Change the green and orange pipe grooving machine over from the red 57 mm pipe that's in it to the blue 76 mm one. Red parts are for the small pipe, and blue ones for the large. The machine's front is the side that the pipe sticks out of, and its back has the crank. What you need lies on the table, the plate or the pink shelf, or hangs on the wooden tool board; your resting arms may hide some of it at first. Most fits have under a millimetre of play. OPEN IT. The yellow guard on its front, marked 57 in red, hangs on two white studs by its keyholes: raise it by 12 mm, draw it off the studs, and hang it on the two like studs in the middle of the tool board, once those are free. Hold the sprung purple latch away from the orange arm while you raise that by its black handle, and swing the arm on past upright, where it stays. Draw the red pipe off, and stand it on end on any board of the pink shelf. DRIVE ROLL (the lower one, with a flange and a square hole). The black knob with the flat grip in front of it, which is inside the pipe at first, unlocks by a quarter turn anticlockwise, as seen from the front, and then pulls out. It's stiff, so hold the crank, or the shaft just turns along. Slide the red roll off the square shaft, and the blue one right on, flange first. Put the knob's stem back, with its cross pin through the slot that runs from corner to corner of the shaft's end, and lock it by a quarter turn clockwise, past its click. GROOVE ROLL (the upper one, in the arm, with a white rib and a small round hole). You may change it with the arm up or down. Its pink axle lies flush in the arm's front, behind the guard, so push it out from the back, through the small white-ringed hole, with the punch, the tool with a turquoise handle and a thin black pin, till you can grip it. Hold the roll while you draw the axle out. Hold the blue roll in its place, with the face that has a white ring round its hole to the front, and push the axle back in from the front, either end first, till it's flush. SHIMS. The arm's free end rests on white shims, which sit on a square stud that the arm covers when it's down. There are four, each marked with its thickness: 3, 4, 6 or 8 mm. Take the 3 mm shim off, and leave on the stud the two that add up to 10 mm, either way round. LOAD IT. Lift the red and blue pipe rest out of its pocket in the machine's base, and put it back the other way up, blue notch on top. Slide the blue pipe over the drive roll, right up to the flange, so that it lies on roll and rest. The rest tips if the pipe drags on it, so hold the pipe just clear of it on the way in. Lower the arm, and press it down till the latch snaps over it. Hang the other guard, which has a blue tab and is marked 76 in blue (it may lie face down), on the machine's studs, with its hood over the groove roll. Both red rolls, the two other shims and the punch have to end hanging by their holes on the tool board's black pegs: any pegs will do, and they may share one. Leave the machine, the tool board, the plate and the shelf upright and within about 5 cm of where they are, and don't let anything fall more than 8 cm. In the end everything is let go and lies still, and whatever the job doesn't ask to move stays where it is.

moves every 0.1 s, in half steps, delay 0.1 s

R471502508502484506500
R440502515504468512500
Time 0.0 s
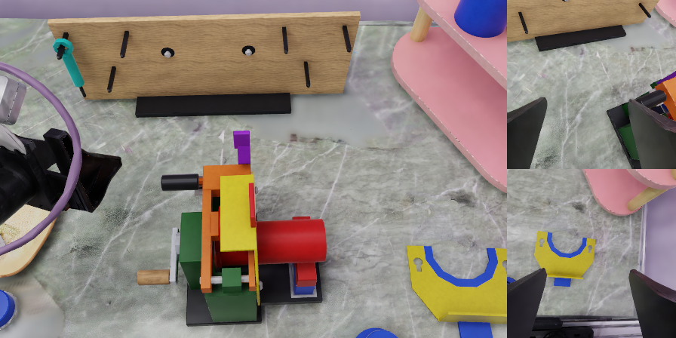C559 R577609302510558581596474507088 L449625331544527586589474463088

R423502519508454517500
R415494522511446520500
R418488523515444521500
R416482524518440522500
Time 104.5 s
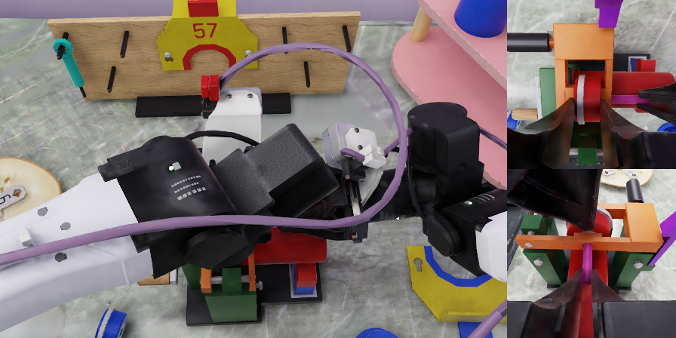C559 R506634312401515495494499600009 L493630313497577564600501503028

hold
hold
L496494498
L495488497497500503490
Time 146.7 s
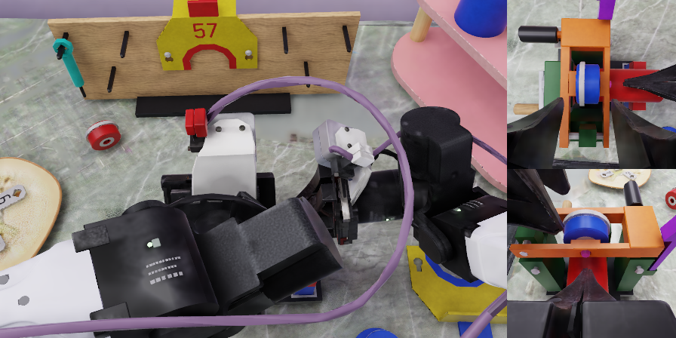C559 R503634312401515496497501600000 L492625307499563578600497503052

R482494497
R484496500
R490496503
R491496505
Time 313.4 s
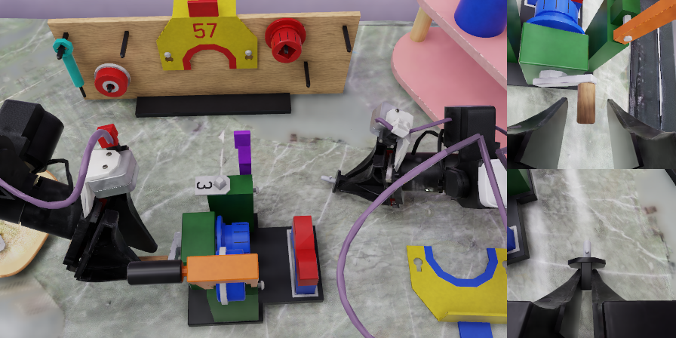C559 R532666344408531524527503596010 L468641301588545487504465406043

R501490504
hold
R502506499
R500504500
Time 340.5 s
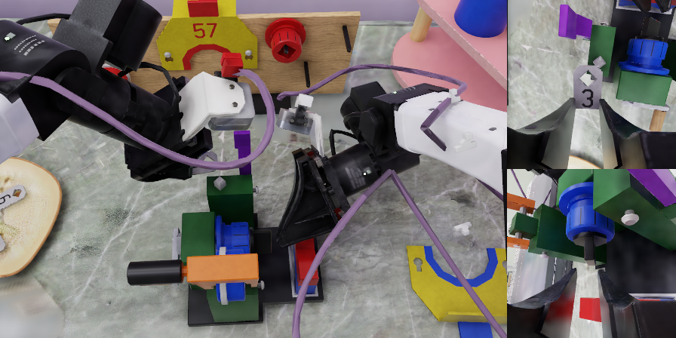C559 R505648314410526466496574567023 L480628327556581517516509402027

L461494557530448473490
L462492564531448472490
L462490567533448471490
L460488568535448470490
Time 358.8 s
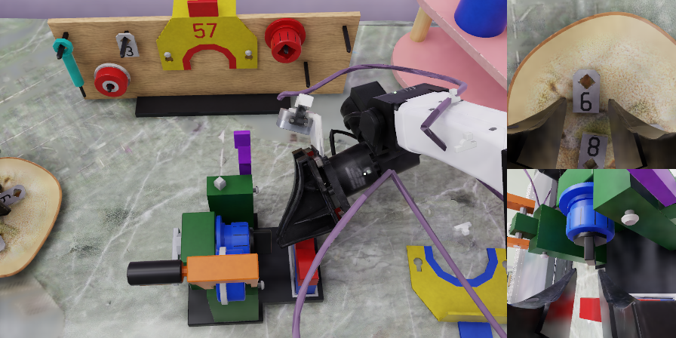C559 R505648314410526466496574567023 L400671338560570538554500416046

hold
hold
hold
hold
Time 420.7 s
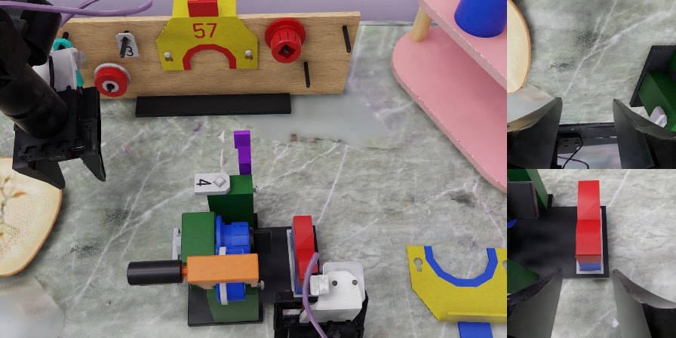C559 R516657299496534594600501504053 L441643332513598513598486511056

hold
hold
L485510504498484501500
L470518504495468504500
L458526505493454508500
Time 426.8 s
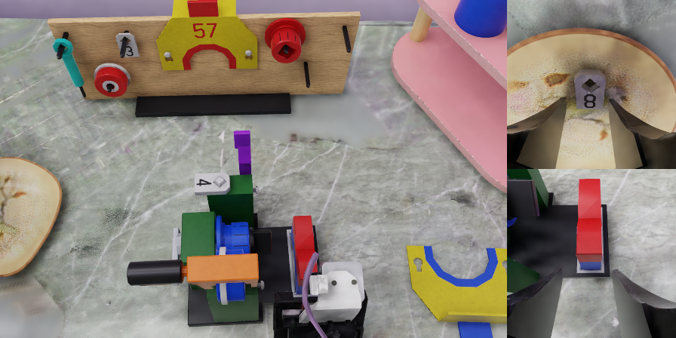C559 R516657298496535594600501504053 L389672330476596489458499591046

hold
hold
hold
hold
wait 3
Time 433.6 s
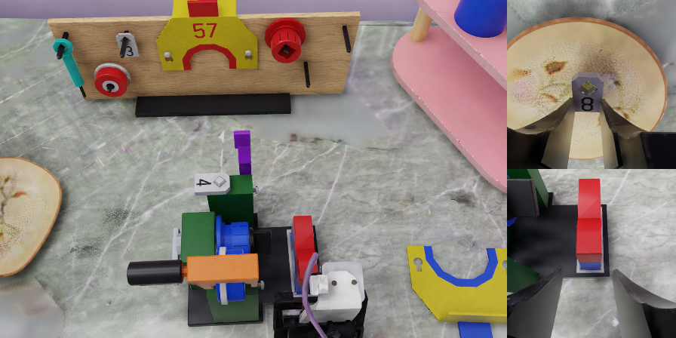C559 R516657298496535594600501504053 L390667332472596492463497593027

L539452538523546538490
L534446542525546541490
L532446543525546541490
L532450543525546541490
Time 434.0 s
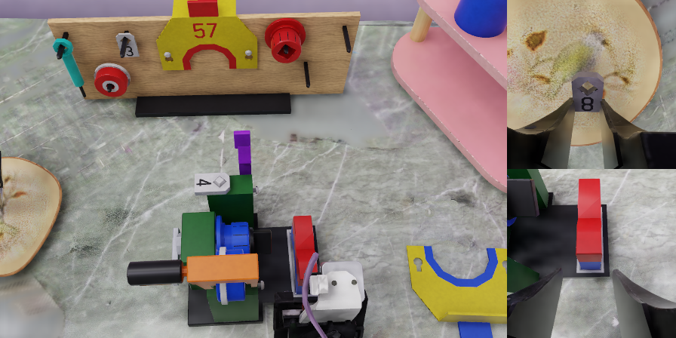C559 R516657298496535594600501504053 L399663336460591508487485598027

L534450542525544541490
L532448543527544540490
L535444546528544541490
L535444546530542540490
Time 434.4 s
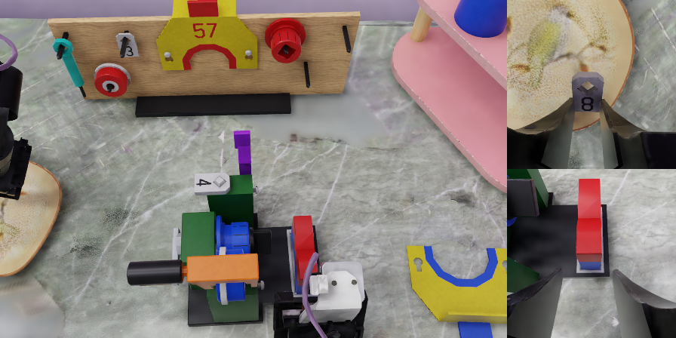C559 R516657298496535594600501504053 L406660340452584524510478597027

L537440549530542540490
L537438549531542539490
L539436551531542539490
L542434549531542539490
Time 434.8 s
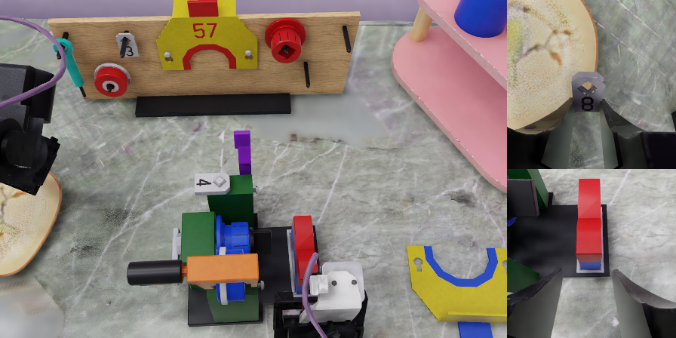C559 R516657298496535594600501504053 L414656345449574543535472589027

L546436550532544536490
L551436551532544533490
L550438549532544533490
L550436549532544533490
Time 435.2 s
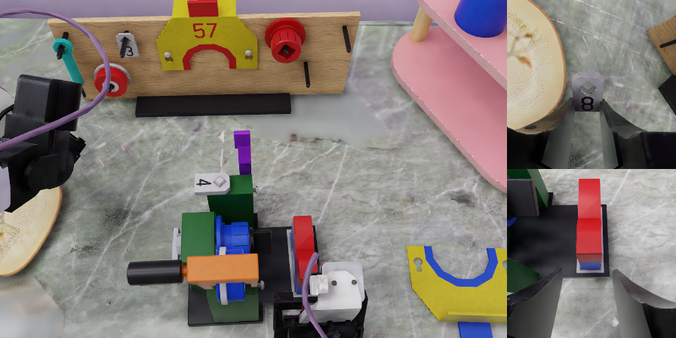C559 R516657298496535594600501504053 L423653349452563561559472576027

L555432548535546534490
L560428549535546531490
L563428549537548530490
L565430548537548530490
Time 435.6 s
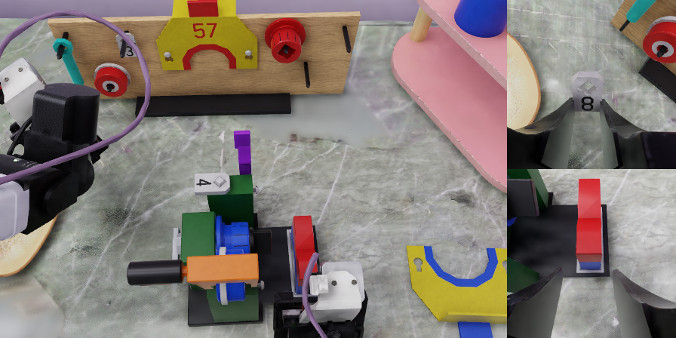C559 R516657298496535594600501504053 L432650354461550577581478555027

L566430547537550530490
L569428547537550530490
L570426549535550528490
L572432547535550528490
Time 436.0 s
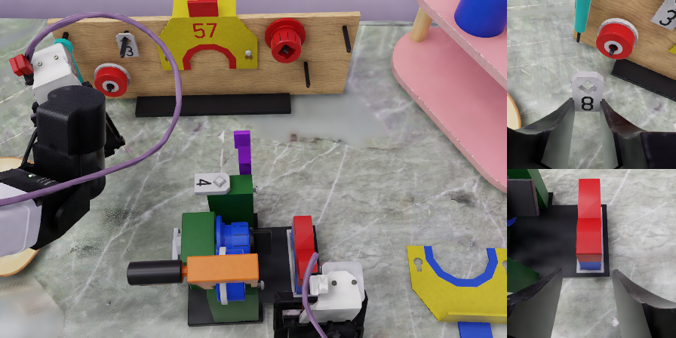C559 R516657298496535594600501504053 L440644359474537589593485533027

L553448534528538521490
L551454528526536520490
L550456524525534518490
L542462520521528514490
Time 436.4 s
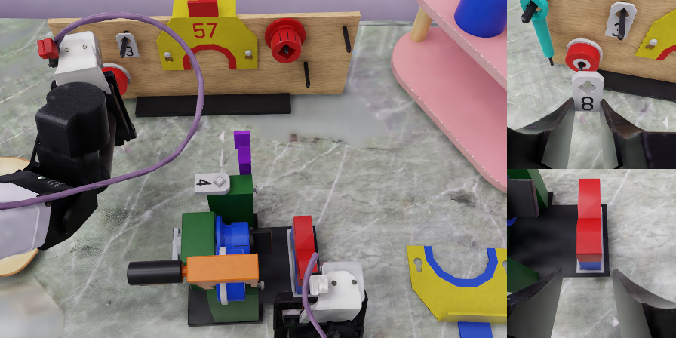C559 R516657298496535594600501504053 L446639364487527595599494515027

L534468524519522511490
L525470528517516505490
L519470533515512503490
L515466534516510500490
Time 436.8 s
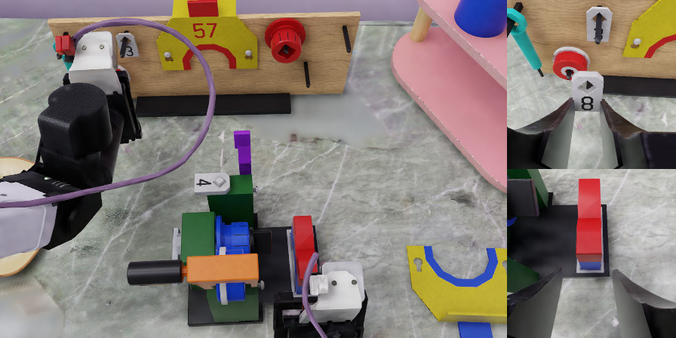C559 R516657298496535594600501504053 L449639366494524597600500507027

L515454537519506498490
L509448539520502496490
L503450542519500495490
L500454538519500495490
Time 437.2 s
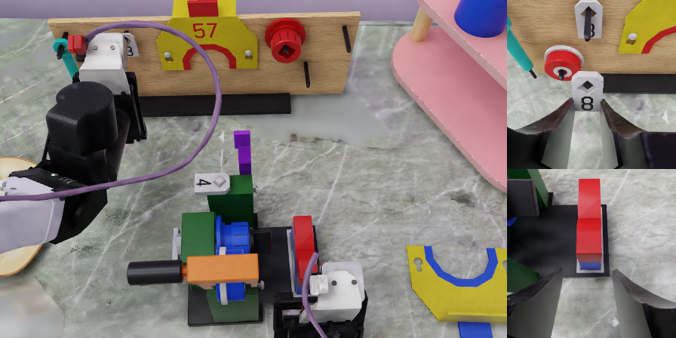C559 R516657298496535594600501504053 L451642368496526597600502503027

L498454532518500493490
L501452527519500495490
L504448525519500495490
L506448523519500495490
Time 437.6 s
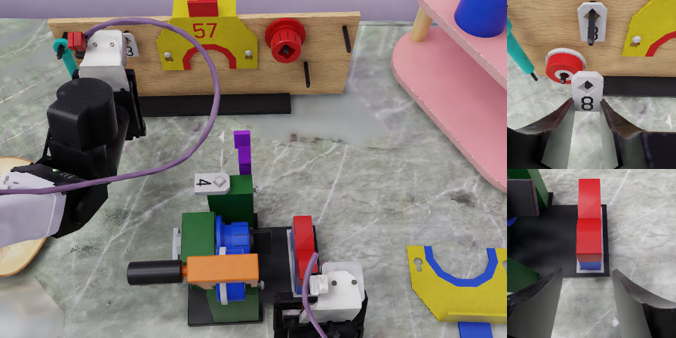C559 R516657298496535594600501504053 L450643369495526596600503504027

L506448523519500495490
L506450523519502495490
L506454521518502493490
L504466515513500494490
L502482509507500497490
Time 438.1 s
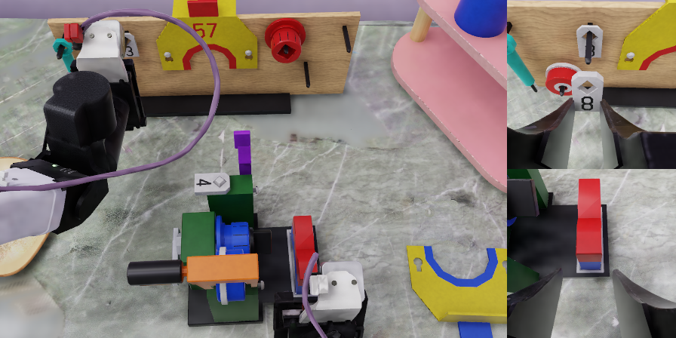C559 R516657298496535594600501504053 L450638371496521598600501504027

L500494503
hold
L499506498
L499506498
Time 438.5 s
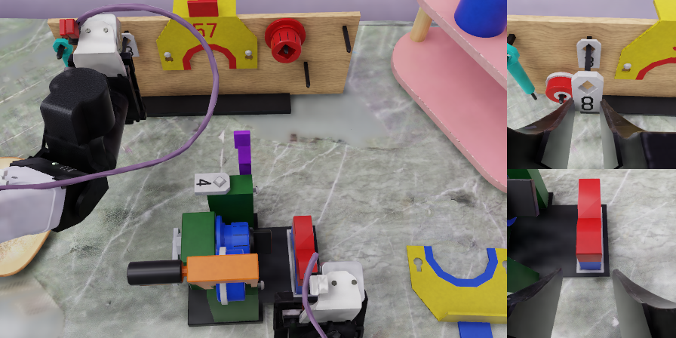C559 R516657298496535594600501504053 L451635372496517598600499504027

L500506497
L500506497
L499506498
L499506498
L500506497
L500506497
L500506497
L500506497
L500506497
L500506497
L500506497
L499506498
L500506503
L498506507
L499506511
L499504514500502500490
L499496518
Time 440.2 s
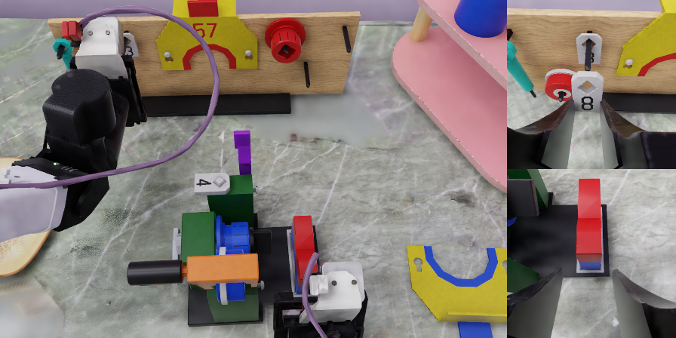C559 R516657298496535594600501504053 L450638373496519598600500504027

L500488523
L501482520
L501482514
L500500500500500500490
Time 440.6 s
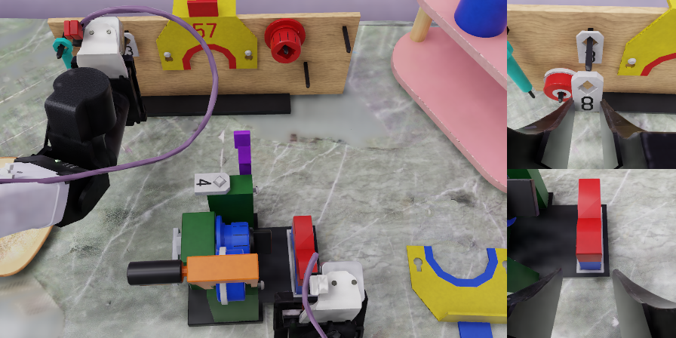C559 R516657298496535594600501504053 L450639374497520598600500504027

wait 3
L500492500
L501486502500502500490
L501482502
L501474502503504497490
L501468504506502498490
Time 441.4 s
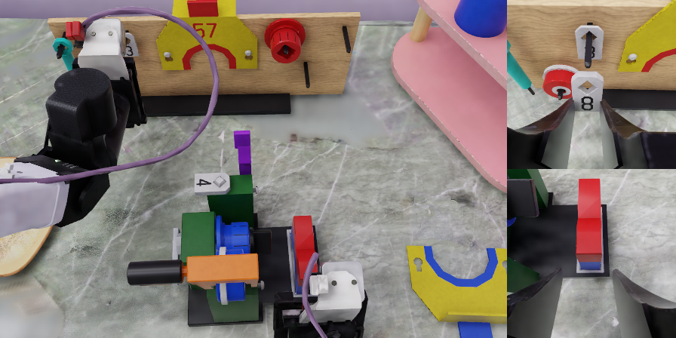C559 R516657298496535594600501504053 L450640373497522597600501503027

L499462506507502497490
L499460506509500498490
L499460506510500497490
L499458506510500497490
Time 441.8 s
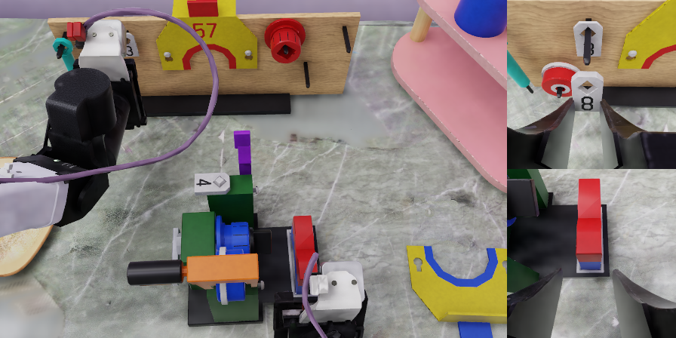C559 R516657298496535594600501504053 L450641373498523597600501502027

L499458506510500497490
L499458506510500497490
L499460506510500497490
L499462506509500498490
L500474503506500498490
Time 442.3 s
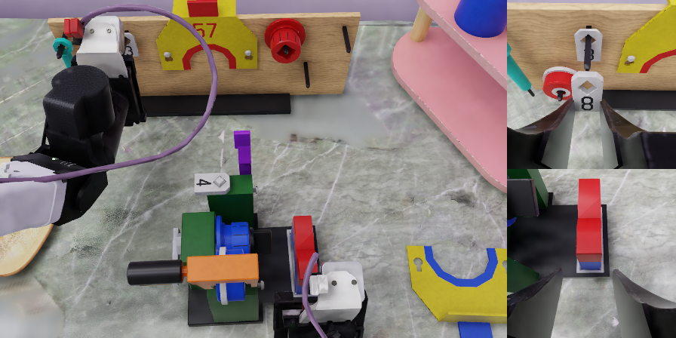C559 R516657298496535594600501504053 L450638374498521598600500502027

L500490503
hold
L500508500
L500508500
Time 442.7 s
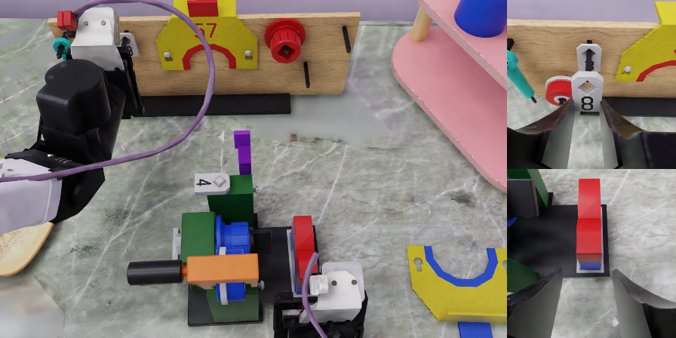C559 R516657298496535594600501504053 L450635374498519598600499502027

L502508499
L500508500
L500506500
L500506500
L500506500
L500506500
L500506500
L500506500
L500506500
L500506500
L500506500
L500506500
L500506500
L501504504500500500490
L502502509503500500490
L502500512
L501496514
L500490516
L499486518
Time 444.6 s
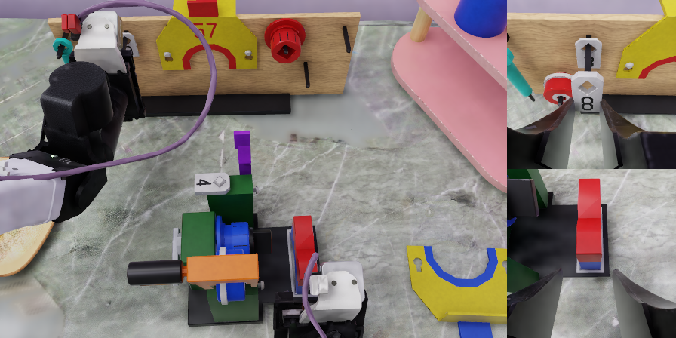C559 R516657298496535594600501504053 L450637375498520598600500502027

L500490513
L501498507502498499490
hold
hold
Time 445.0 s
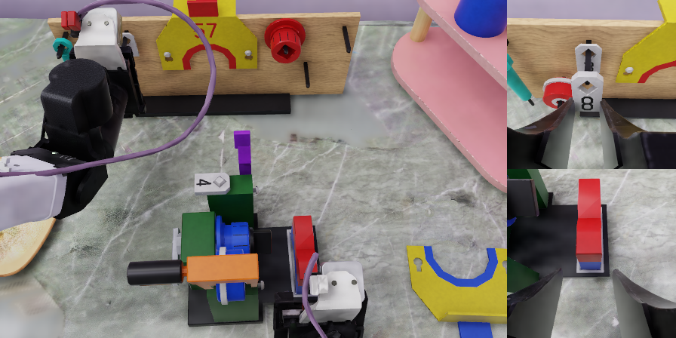C559 R516657298496535594600501504053 L450637376498519598600499502027

hold
hold
hold
hold
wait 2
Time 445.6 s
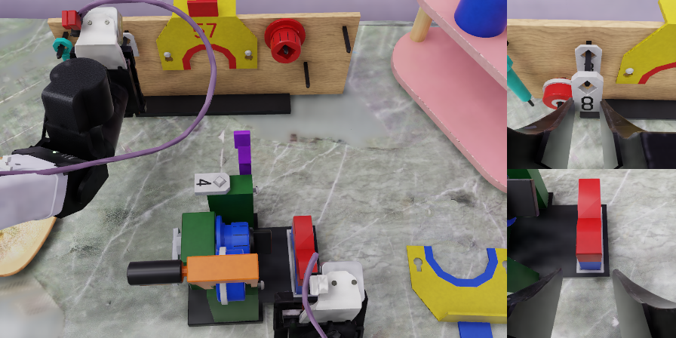C559 R516657298496535594600501504053 L450637376498519598600499502027

hold
L501494504
L500492510503500500490
L501490514
L499494511
L499494514
L497494515
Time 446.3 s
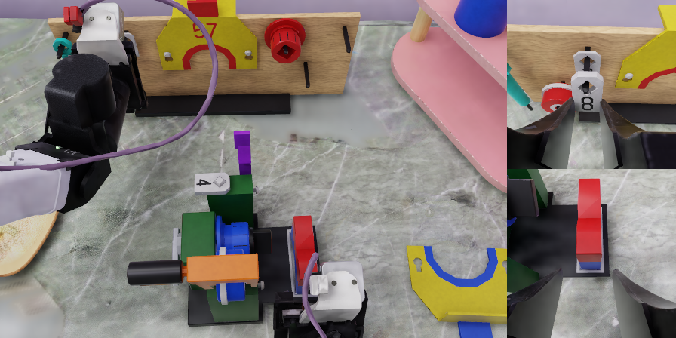C559 R516657298496535594600501504053 L451637378497518598600499503027

L497494518
L498494520
L498496520
L499496518
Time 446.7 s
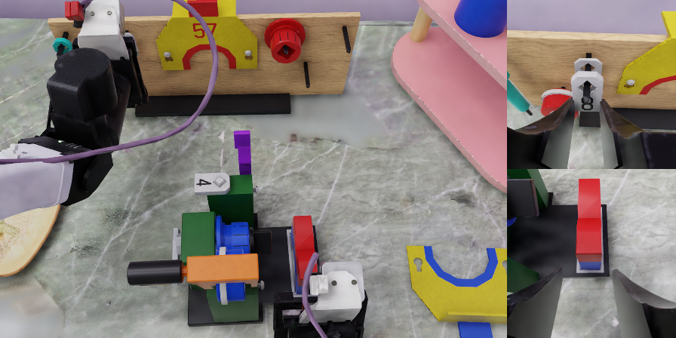C559 R516657298496535594600501504053 L450637381496518598600499504027

L500502510
L498506501498502501490
L499506498
L499504498
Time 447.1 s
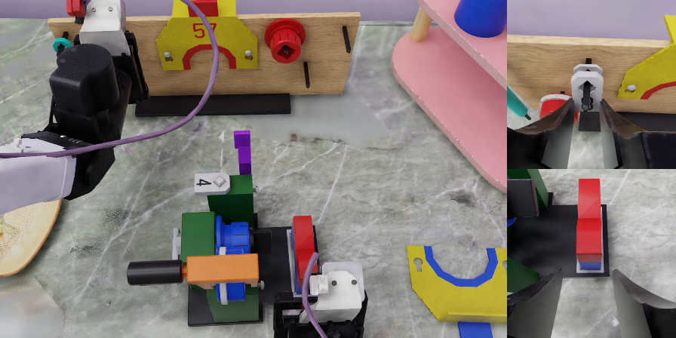C559 R516657298496535594600501504053 L450637382496518598600499504027

L497506497
L497504497
L497506497
L499506498
L499504498
L497504497
L497504497
L497504497
L497504497
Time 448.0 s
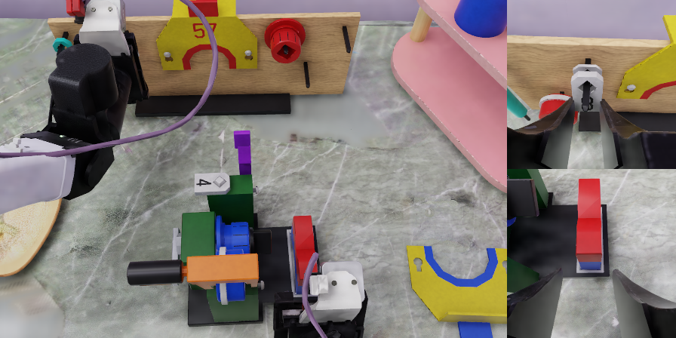C559 R516657298496535594600501504053 L450637382497518598600499503027

L497504497
L499504496
L499504496
L499504496
L499504496
hold
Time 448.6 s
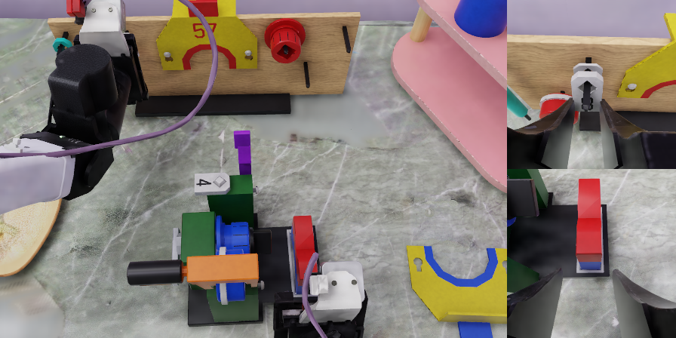C559 R516657298496535594600501504053 L450637382497518598600500503027

hold
hold
R494506512500496503500 L499500498500500500526
R487514526500492503500 L500500500500500500526
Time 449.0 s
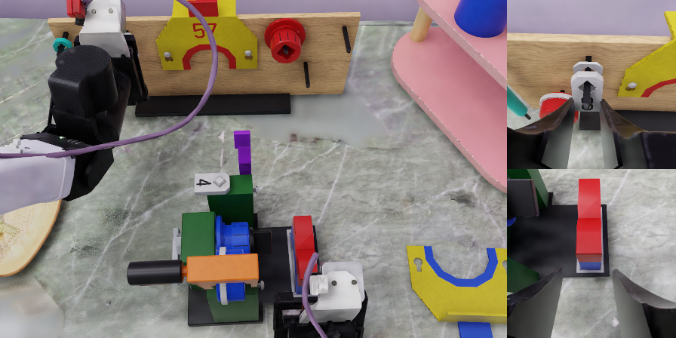C559 R516657298496535594600501504053 L450638382497518598600500503028

R486518537500492503500 L500500500500500500522
R485516545500494503500 L500496500
R478506543502492506500 L500494487
R476500537503492507500 L501494476500498500500
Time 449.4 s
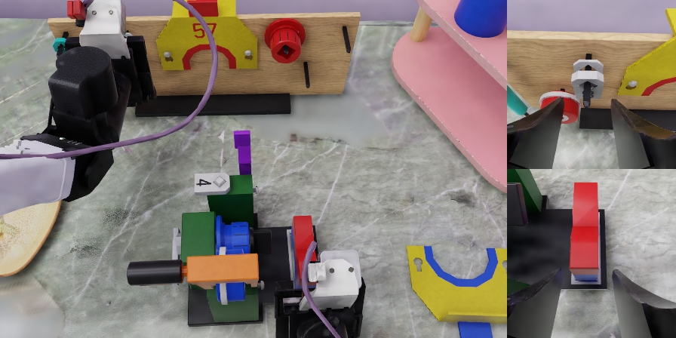C559 R517661304496535594600499505053 L450638382497519598600500503052

R477498532503492507500 L503490469
R481498528502494506500 L507476474
R489500524502496506500 L508470478506500498500
R496502521501498504500 L512474480506500498500
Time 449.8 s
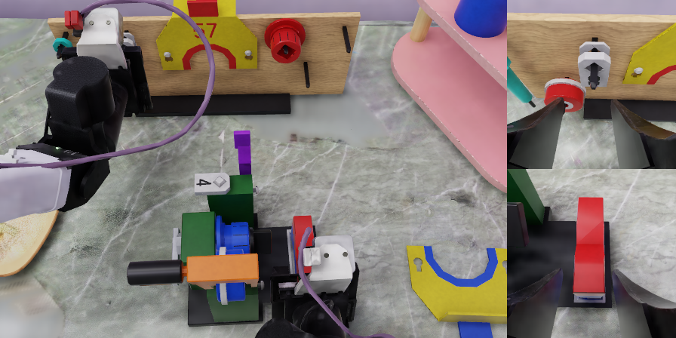C559 R515661308495533594600500505053 L449640378496521598600501504052

R499504518 L513480482
R499504518500500503500 L512480483
R498506517 L513476484505502496500
R496504511 L511476488505502496500
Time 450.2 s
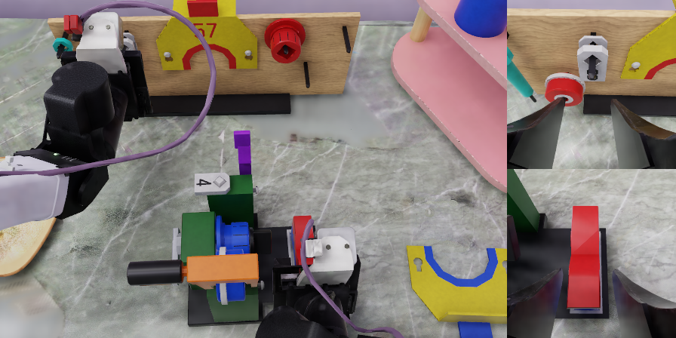C559 R516662311496532595600499504053 L449639376497521598600501503052

R493502508 L512476493505502496500
R491498505 L512480496
R493500503 L512484496
R493500503 L512484496
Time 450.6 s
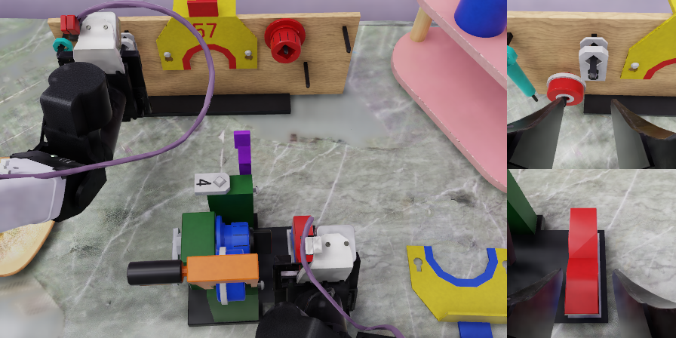C559 R517662312497532595600499504053 L449638375497520598600501503052

R494500502 L512486496
R494500502 L512486496
L507492497
L503498497
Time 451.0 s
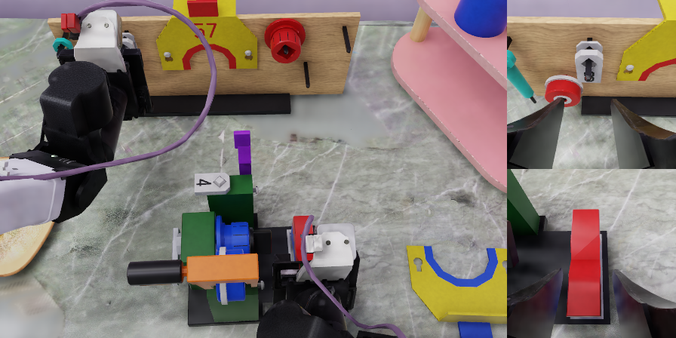C559 R516662312495533594600501505053 L450636375498519598600500502052

hold
L500504500
L498504501
L498504501
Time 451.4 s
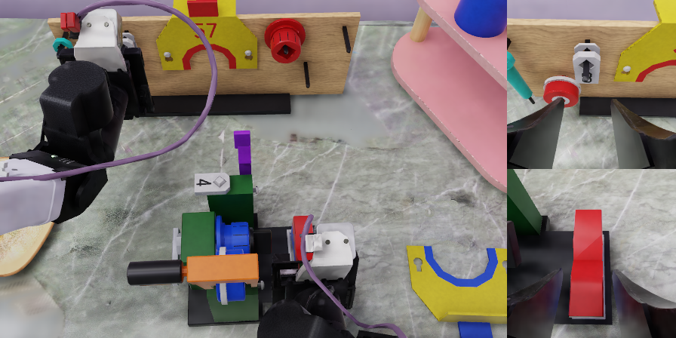C559 R515662312494533594600501505053 L451636375498518598600499502052

L498504501
hold
L498504501
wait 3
R503500500502502499460
R503500500502502499460
R503500500502502499471
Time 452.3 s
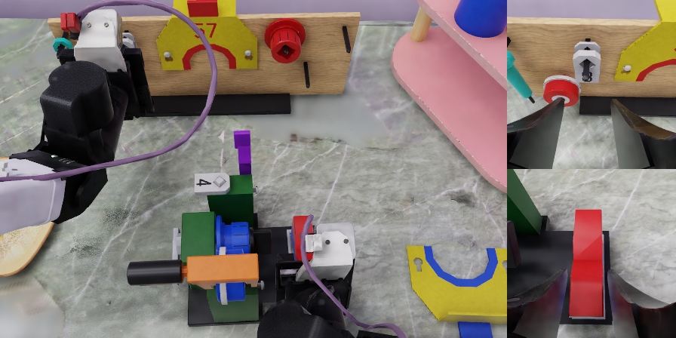C559 R516662312495533594600501505035 L451636374498519598600499502052

R502500499500502500489
R502500499500502500489
R502500499500502500489
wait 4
R503488500499500496490
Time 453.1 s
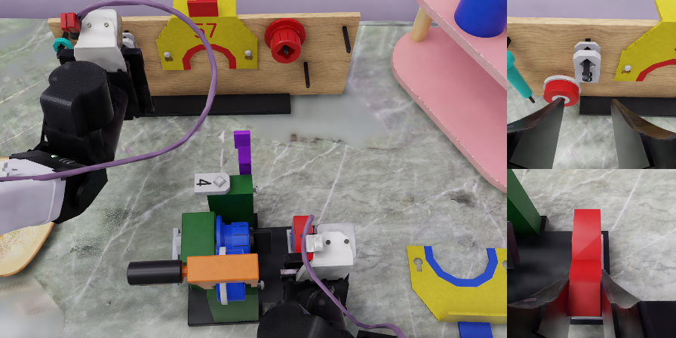C559 R516662312495533594600501505026 L451636374498519598600499502052

R503476500498500491490
R504462499498500491490
R502450499
R501440502503500500490
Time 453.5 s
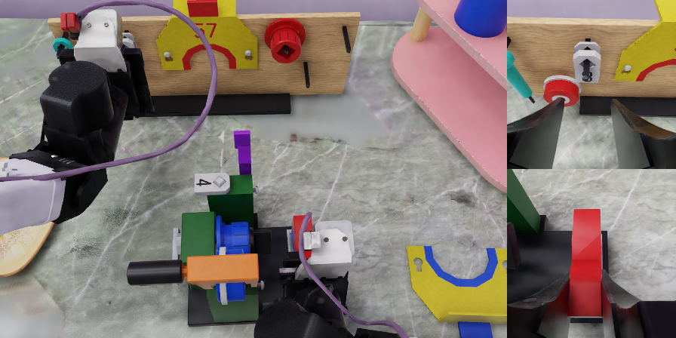C559 R516661312496534594600499505026 L451636374498519598600499502052

R498438504504500505490
R492446506505500506490
R485454507506500508490
R485464507506500508490
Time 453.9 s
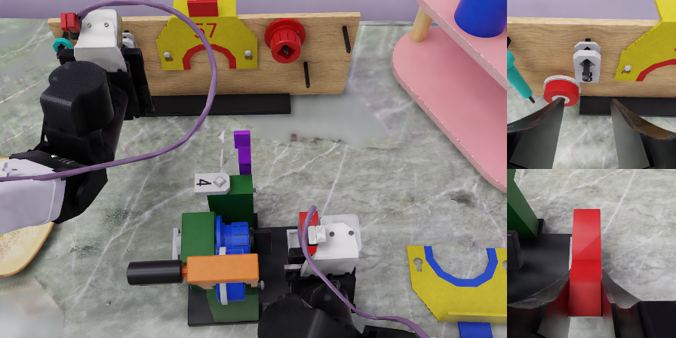C559 R518656311497535594600497505026 L451636374498519598600499502052

R485468507506500508490
R485468510505500509490
R485466510506500511490
R483468508505500509490
